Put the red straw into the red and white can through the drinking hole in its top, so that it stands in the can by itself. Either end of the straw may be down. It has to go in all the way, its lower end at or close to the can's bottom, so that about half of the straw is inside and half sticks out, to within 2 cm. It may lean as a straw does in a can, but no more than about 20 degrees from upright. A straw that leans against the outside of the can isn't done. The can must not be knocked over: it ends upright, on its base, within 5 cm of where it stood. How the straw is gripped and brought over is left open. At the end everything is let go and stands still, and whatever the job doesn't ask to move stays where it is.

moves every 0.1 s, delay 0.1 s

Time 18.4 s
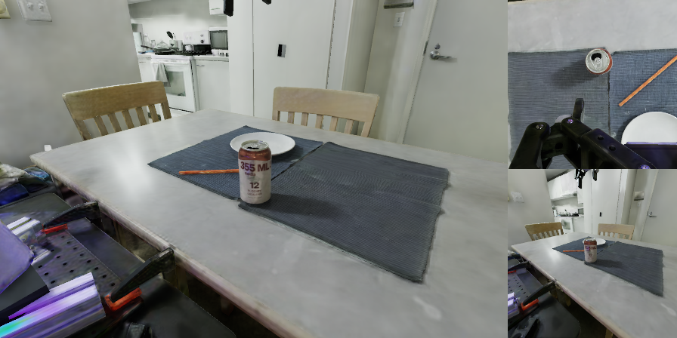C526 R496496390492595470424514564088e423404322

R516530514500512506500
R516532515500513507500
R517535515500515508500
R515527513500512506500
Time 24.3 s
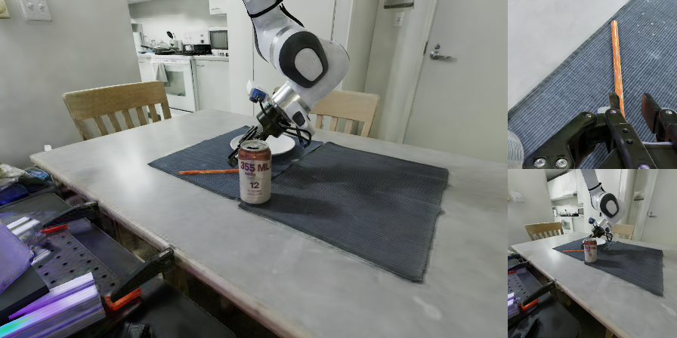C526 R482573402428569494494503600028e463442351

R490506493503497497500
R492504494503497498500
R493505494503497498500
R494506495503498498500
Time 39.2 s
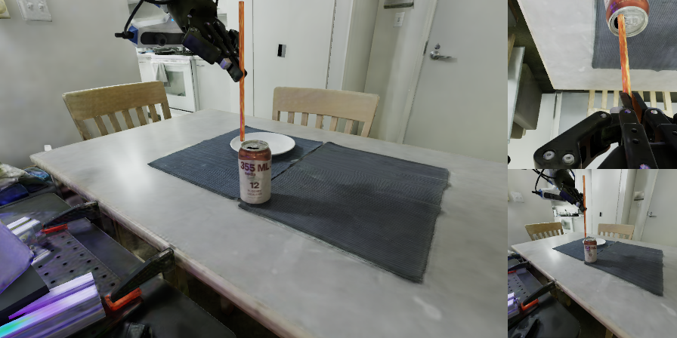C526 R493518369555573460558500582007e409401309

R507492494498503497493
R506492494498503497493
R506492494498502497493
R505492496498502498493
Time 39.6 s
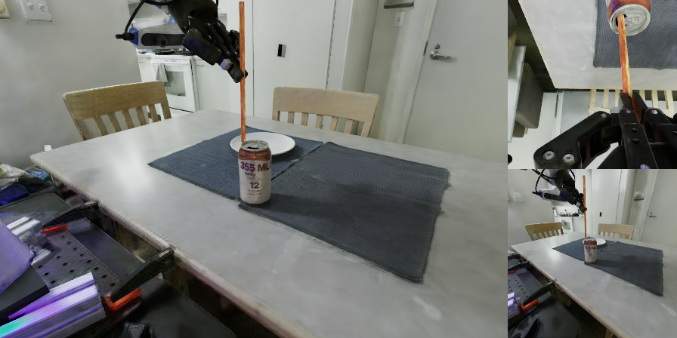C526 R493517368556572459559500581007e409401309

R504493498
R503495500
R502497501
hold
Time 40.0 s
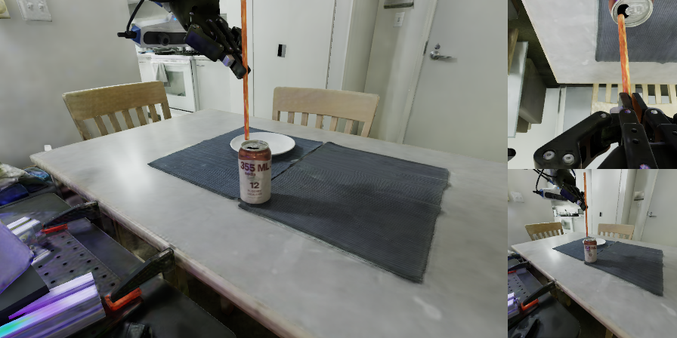C526 R494516368556571458560500580007e409401309

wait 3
R502502499
R505504498
R505507498
R506510499
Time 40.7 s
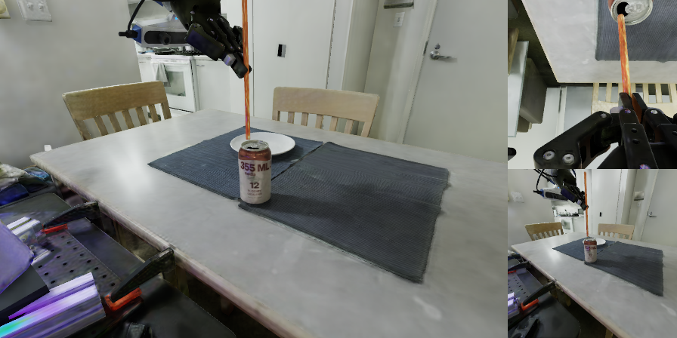C526 R495516367556571457560501580007e409401310

R504511500
R503511502
R502510503
R502510504
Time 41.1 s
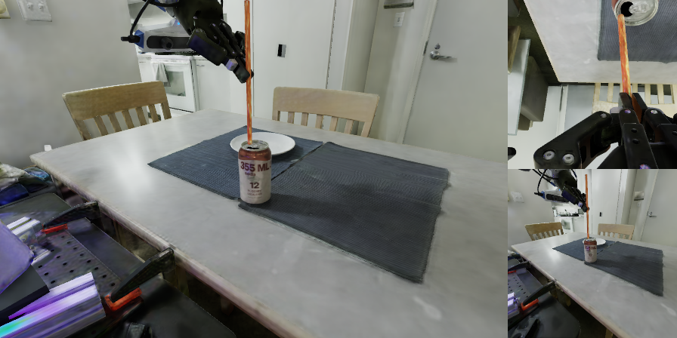C526 R496518366556570456560502580007e411401311

R502510503
R502510503
R502511503
R502512503
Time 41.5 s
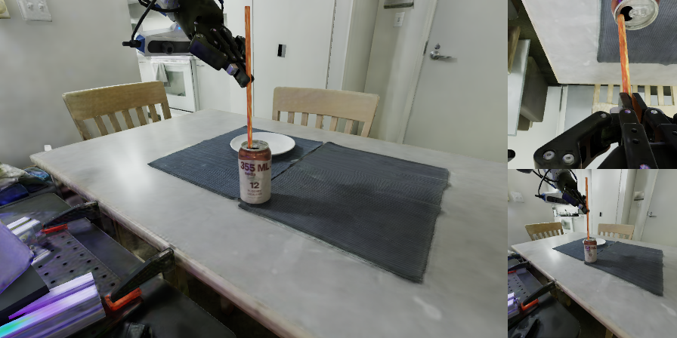C526 R496520367556570456560502580007e411402312

R502515503
R501518502
R500526502
R500534502503500501493
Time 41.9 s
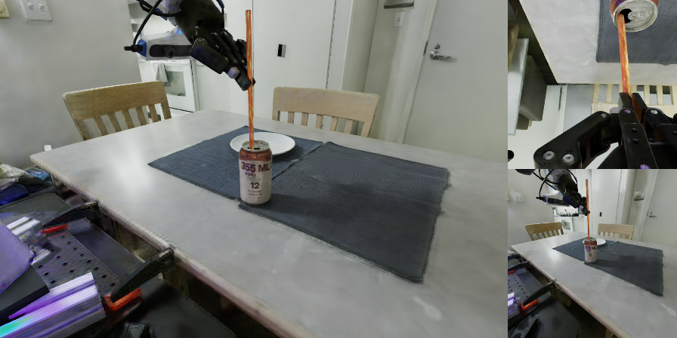C526 R496521367557569456560501580007e413402314

R499542502
R499542500
R499540500
R499535500
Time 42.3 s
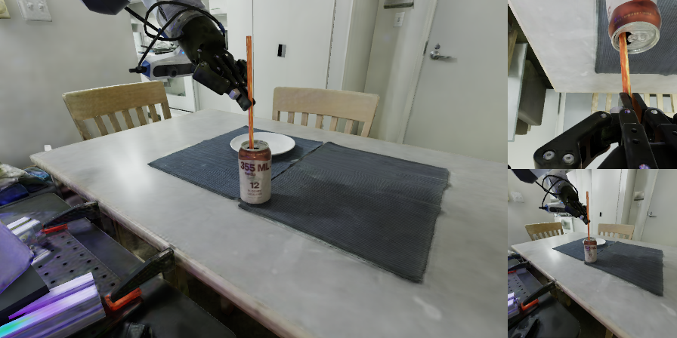C526 R496532367557570456560501580007e418403320

R500527501
R501522502
R502518502
R502515502
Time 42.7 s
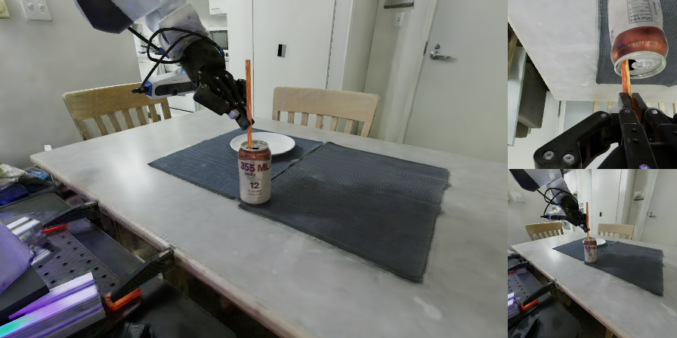C526 R496539367556570456560502580007e422405325

R502514501
R502512501
R501512501
R501512501
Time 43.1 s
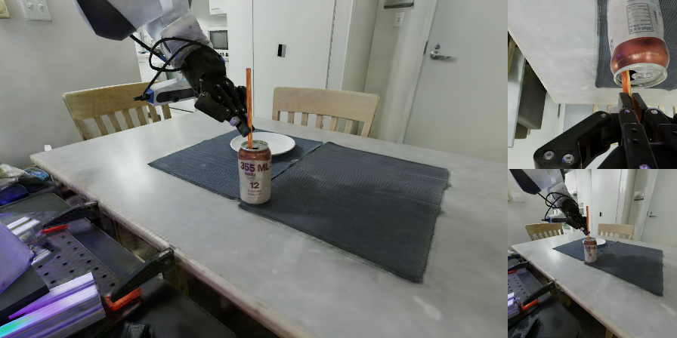C526 R496542367557570456560502580007e423405327

R501512501
R502510501
R502508501
R502506501
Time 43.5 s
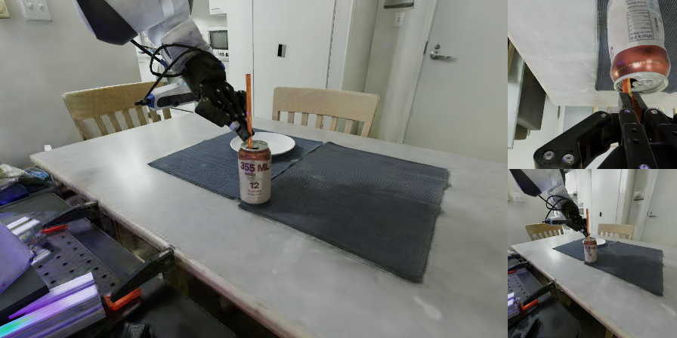C526 R496544367557570456560502580007e424406328

R502504500
R501504500
R501503499
R500502499
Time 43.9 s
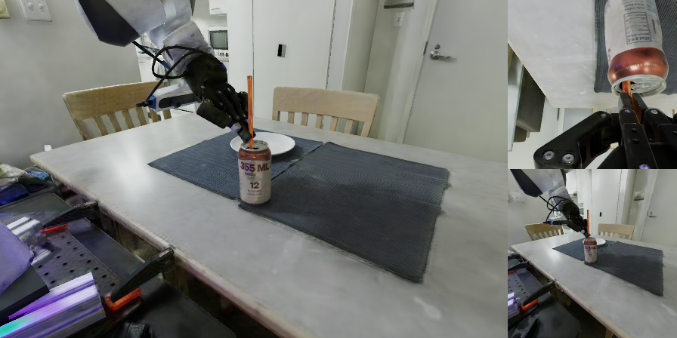C526 R496545367556571457560501580007e425406328

R498501499
R498501499
R498500500
R498500499
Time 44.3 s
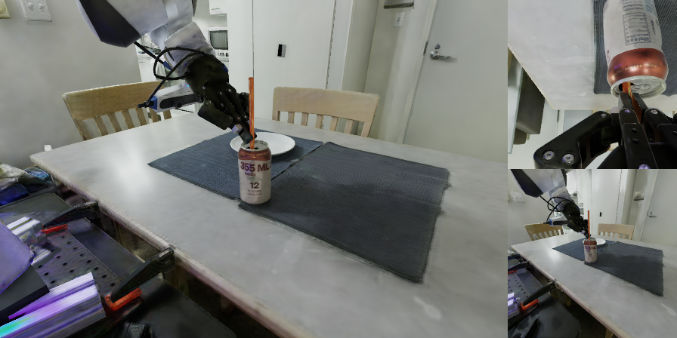C526 R496546367556571458560500580007e425406329

R498500500
hold
hold
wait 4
R500498499500500500540
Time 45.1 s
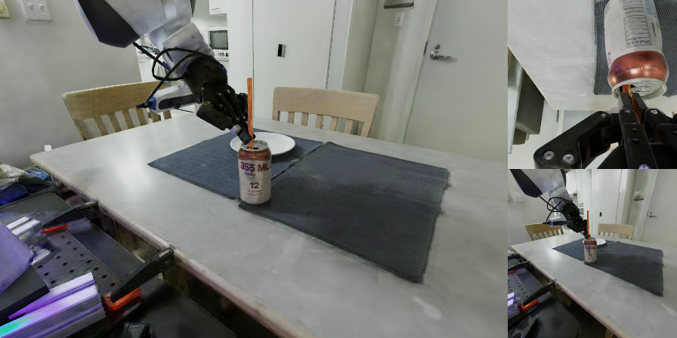C526 R496546367556571458560500580007e425406329

R500498499500500500540
R500498499500500500540
R500498499500500500532
R493496504500500500520
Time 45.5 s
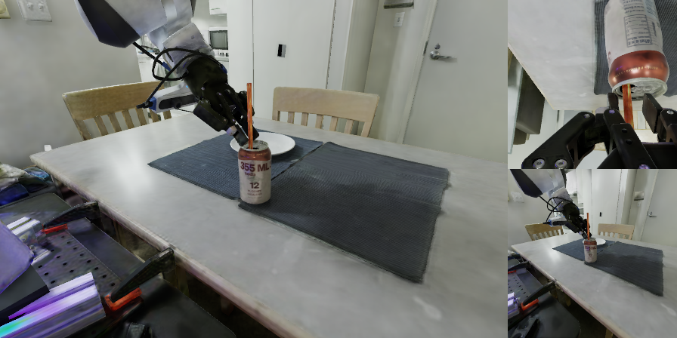C526 R496546367556571458560500580042e425406329

R487493509500500500508
R476485517
R467477522
R463466525
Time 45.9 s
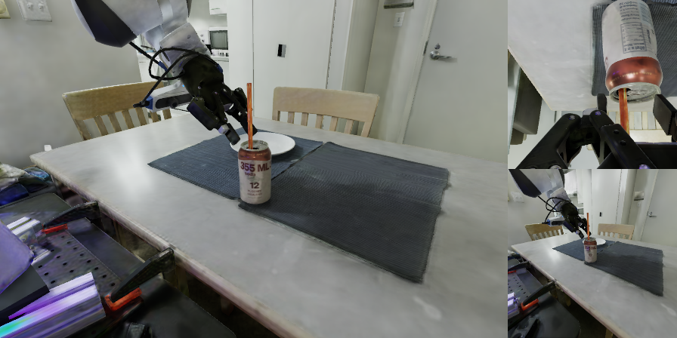C526 R492545371557571459559500581050e423406328

R463458525
R469458520
R475461515
R484473507498500503500
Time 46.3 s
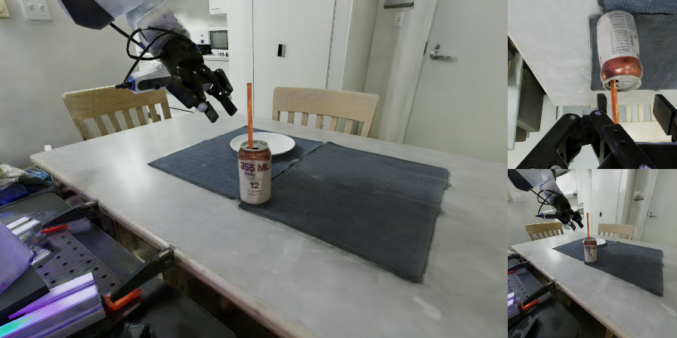C526 R482533379559570460559497581050e417404325

R490484502498501503500
R493493499497501504500
R494497497497501504500
R494497498497501504500
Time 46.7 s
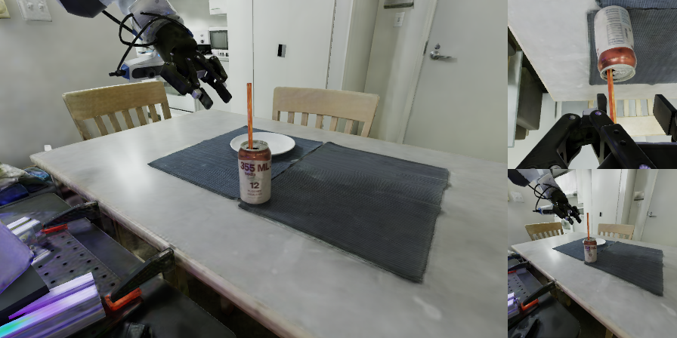C526 R482531379559570459559497581050e415403323

R494498498497501504500
R495497500498501503500
R497497501
R500497501
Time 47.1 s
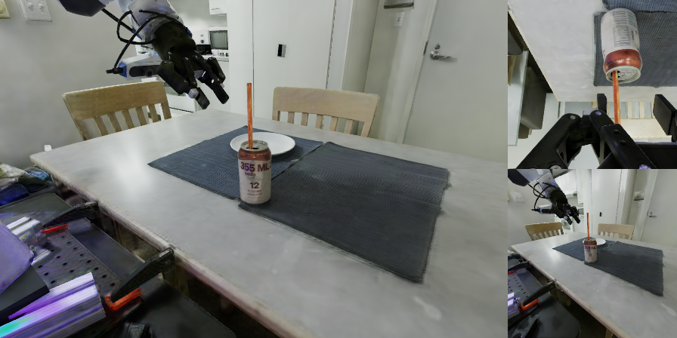C526 R480531379557571458560500580050e415403323

hold
R502499499
hold
hold
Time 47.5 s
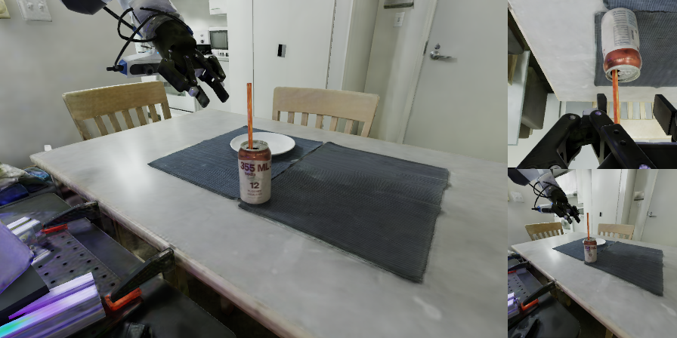C526 R480530379556571457560501580050e415403323

hold
hold
hold
hold
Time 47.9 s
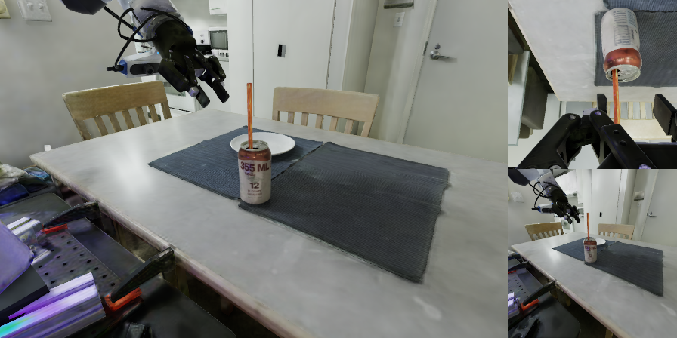C526 R480530379556571457560501580050e415403323

hold
hold
hold
hold
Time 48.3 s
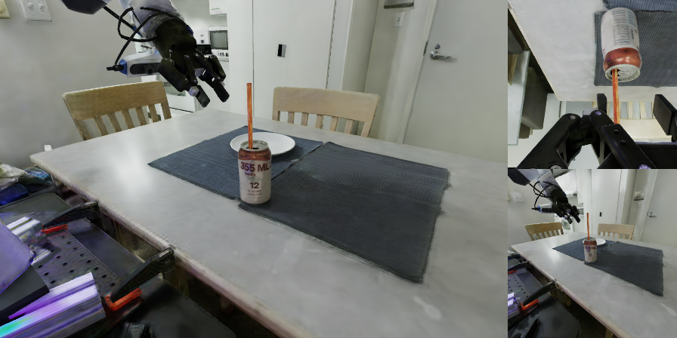C526 R480530379556571457560501580050e415403323

hold
hold
hold
hold
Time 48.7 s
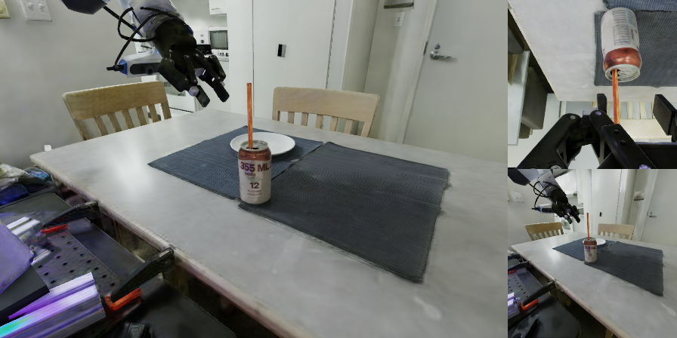C526 R480530379556571457560501580050e415403323

done
